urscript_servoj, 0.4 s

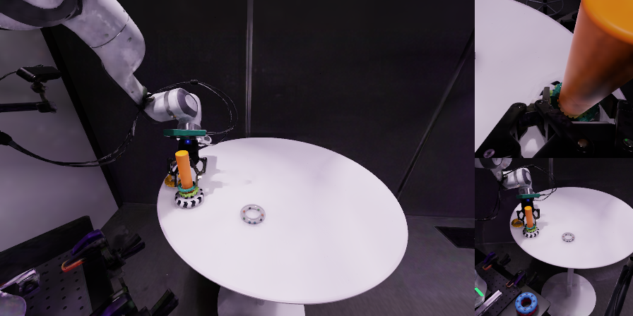R joints 16 39 3 -100 -21 97 -18, 476 73 68, -48 -53 -70, -75 66 2, 63. Camera 254 -418 454, 60 63 -48, 72 -69 -1
servoj([0.2863, 0.6796, 0.0567, -1.7418, -0.3737, 1.6855, -0.3134])
rq_move(62)

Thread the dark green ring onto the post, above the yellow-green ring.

servoj([0.2919, 0.6856, 0.0517, -1.7510, -0.3938, 1.7157, -0.3040])
rq_move(185)
